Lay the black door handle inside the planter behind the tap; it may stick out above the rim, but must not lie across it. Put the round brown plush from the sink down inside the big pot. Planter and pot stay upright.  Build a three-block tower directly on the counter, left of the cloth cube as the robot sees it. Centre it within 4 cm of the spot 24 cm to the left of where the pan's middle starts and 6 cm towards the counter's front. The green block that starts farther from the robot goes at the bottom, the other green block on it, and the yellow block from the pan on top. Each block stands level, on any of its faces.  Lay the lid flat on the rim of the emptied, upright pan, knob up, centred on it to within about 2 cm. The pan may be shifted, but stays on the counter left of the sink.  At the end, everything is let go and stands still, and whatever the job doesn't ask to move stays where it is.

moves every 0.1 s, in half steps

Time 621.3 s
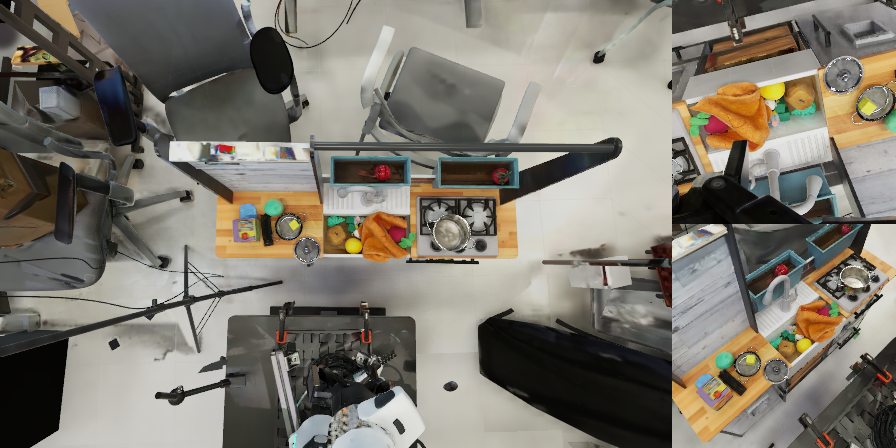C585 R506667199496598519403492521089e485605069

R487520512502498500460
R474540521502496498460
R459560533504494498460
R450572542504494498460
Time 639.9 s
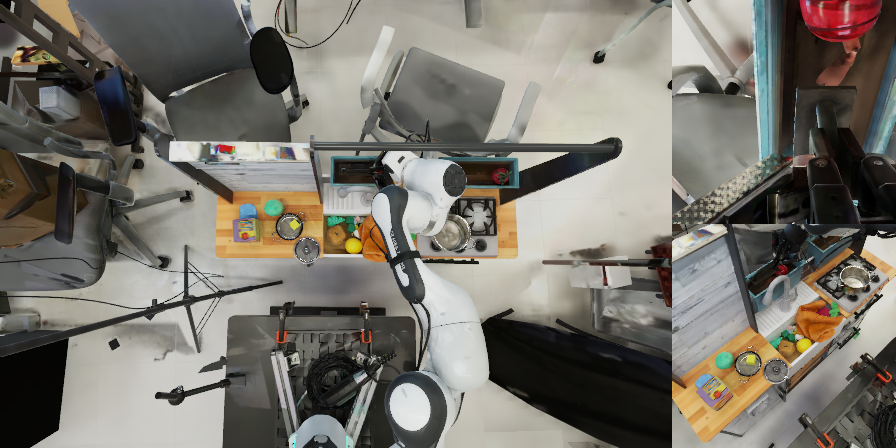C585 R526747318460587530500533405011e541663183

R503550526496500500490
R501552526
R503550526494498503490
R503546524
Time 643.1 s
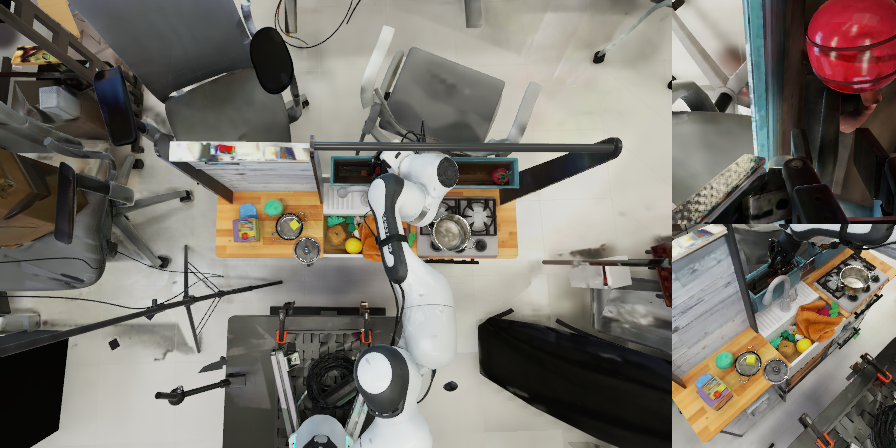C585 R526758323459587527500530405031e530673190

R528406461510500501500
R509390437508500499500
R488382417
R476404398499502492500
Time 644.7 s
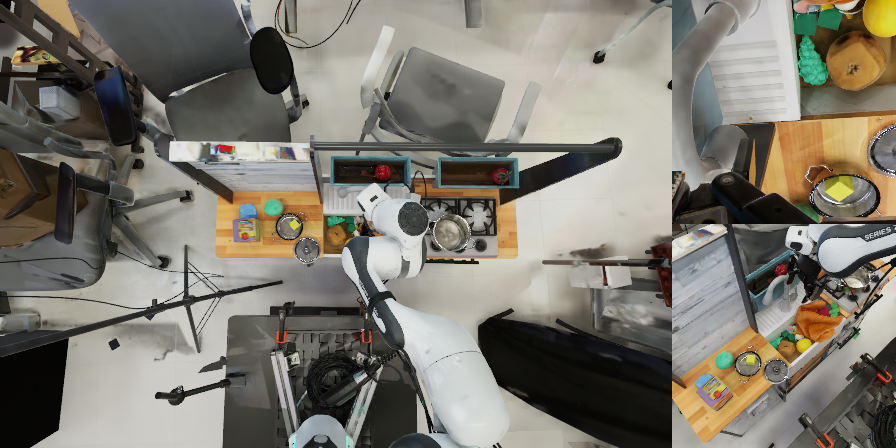C585 R517752282478597513485510402086e540631171

R477552476493522491506
R477556478493522491500
R473570477491524491500e465506532
R476558483493518493500
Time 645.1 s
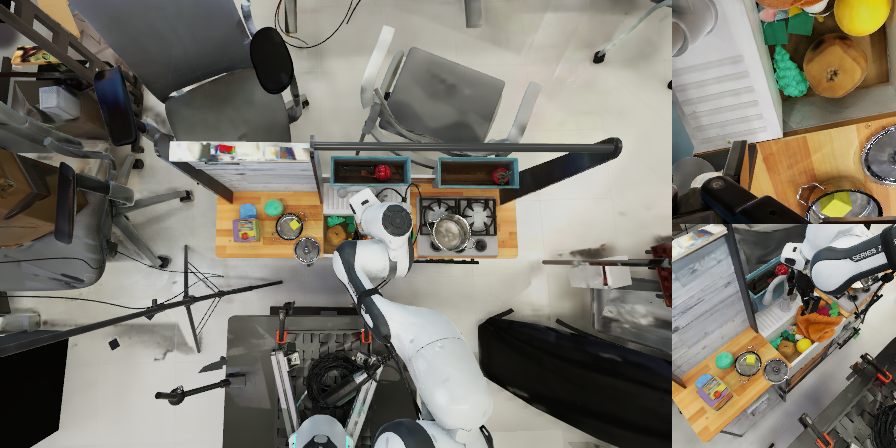C585 R514761278482598508476503403090e537632175

R472564487493520495500
R471570489492524497500
R471582489490526497500
R475568497494522499500
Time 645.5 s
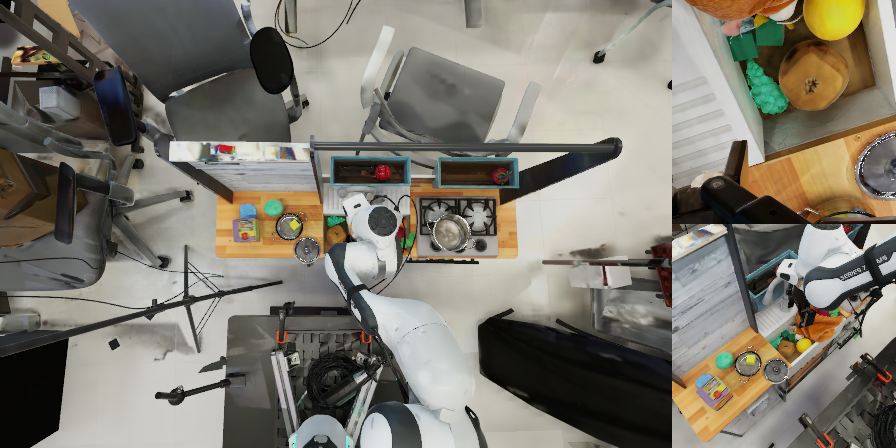C585 R509771273484599502466496406090e533635180

R477568507494522499500
R481566512494522499500
R483564514494520499500
R485560514494518499500
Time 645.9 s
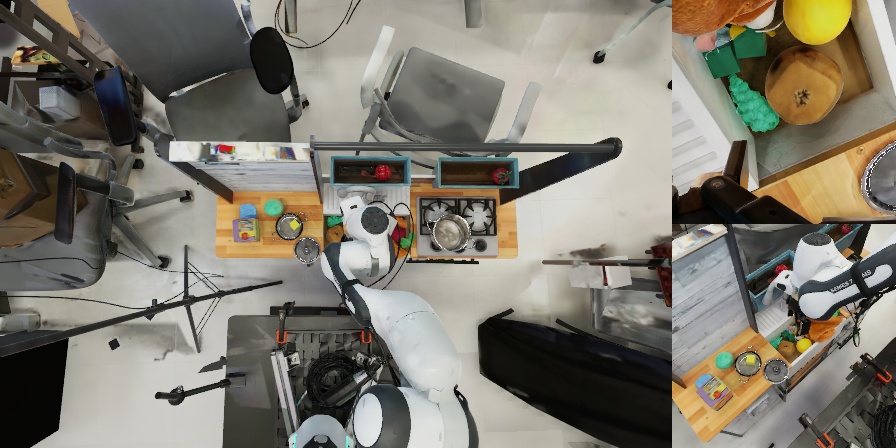C585 R507780272484599498458491410090e531640184

R485552514496516498500
R490536515498514498500
R492530515498512500500
R494524515498510500500
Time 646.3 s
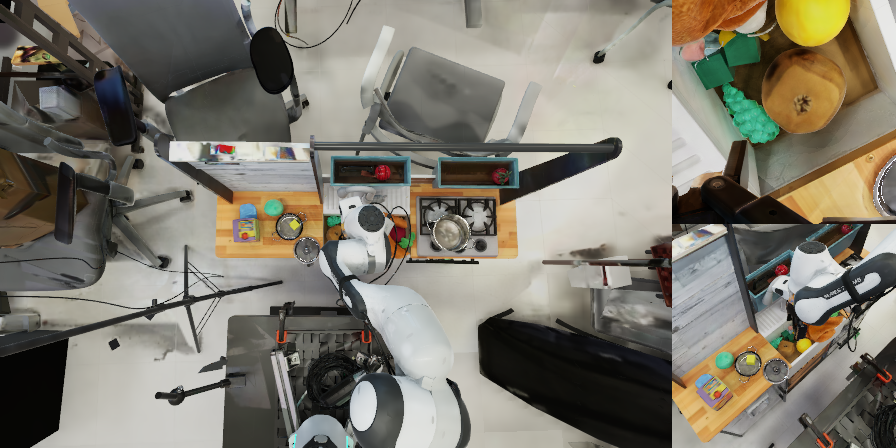C585 R506785272484599496453489412090e530645186

R495524513498510498500
R495526509498508498500
R493526509496508498500
R491526509496508498500
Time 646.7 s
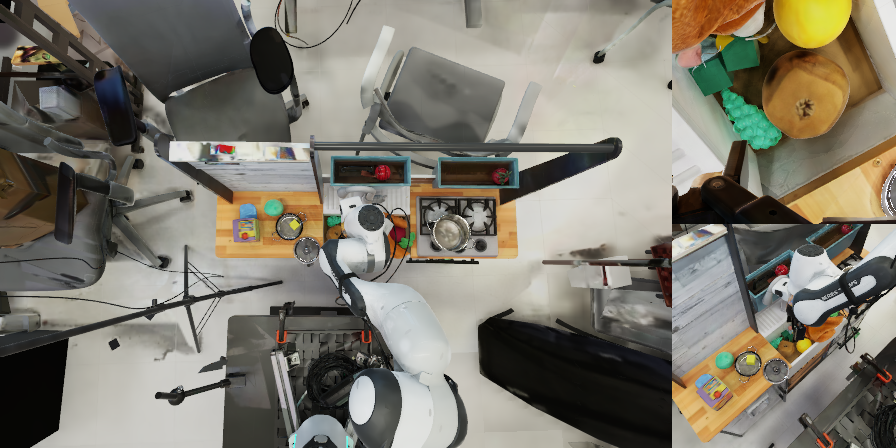C585 R505788272483598496451488414090e530647187

R493522509498508498500
R495516509498506498500
R497510508
R499506508
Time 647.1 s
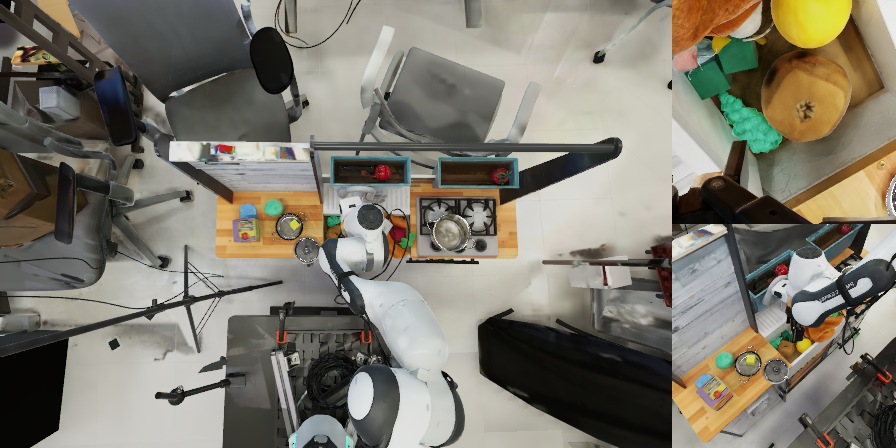C585 R505790272483598495450487415090e529648188

R499504508
R497506506
R497506506
R496504504
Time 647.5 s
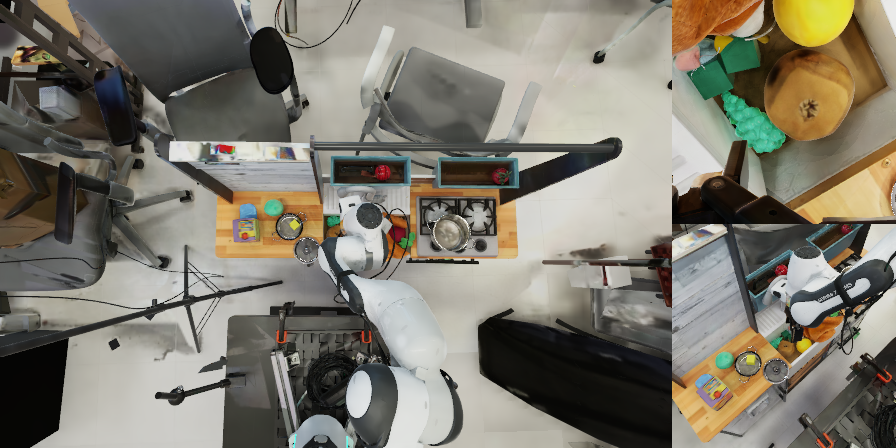C585 R504790273483598495448487415090e529649188

hold
hold
hold
hold
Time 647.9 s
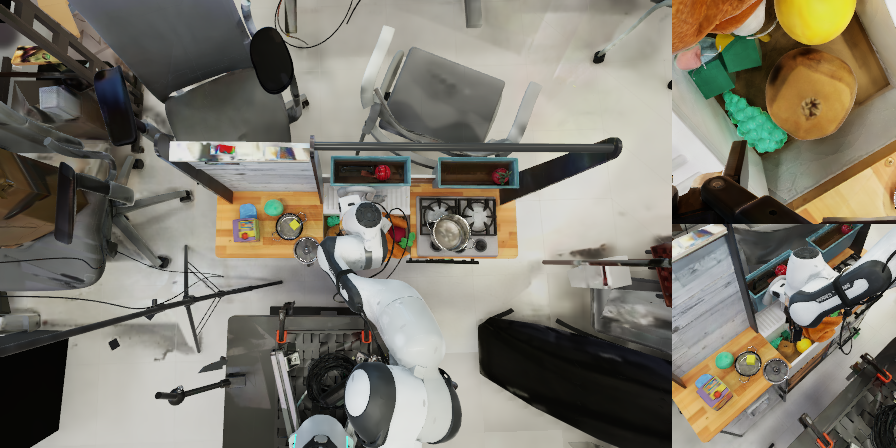C585 R504791273484599495448487416090e528650189

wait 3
R496522502502498496500
R491544507503498494500
R483570508505496489500
R475590509507494487500
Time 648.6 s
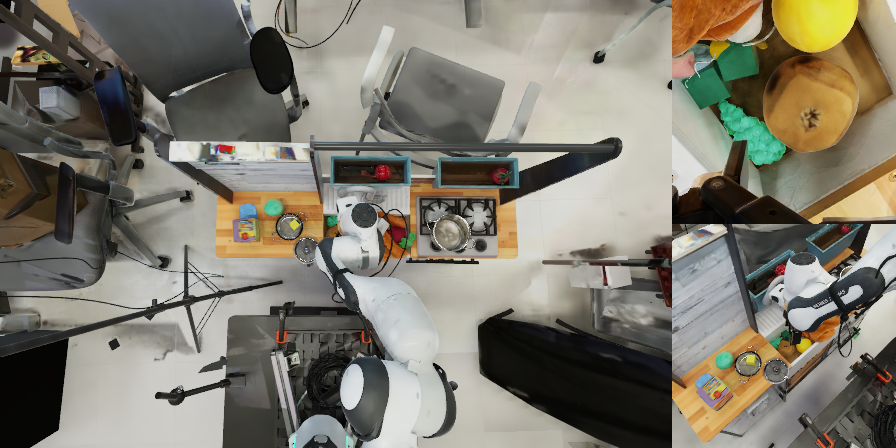C585 R504794273486599494448487415090e527651190

R477578511509494489500
R483576512509496493500
R492570515507498495500
R502552516508500497500
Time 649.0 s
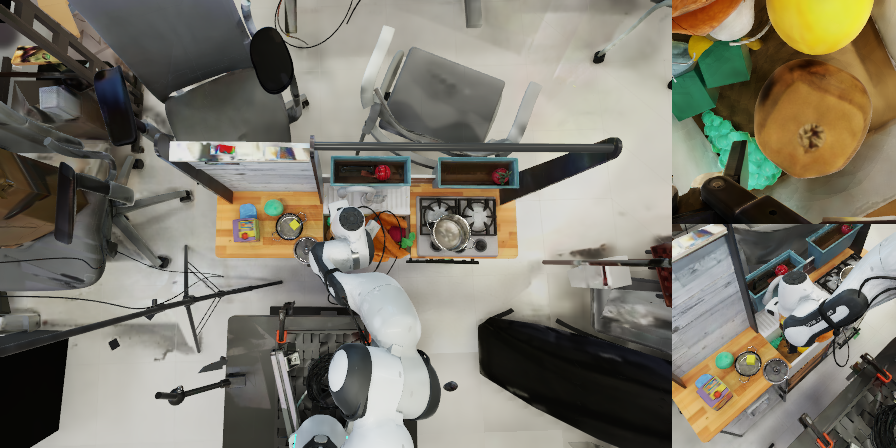C585 R500807272490599494450490414090e522659194

R502550518508500497500
R500546516508500499500
R498544516508498499500
R498540514508498499500
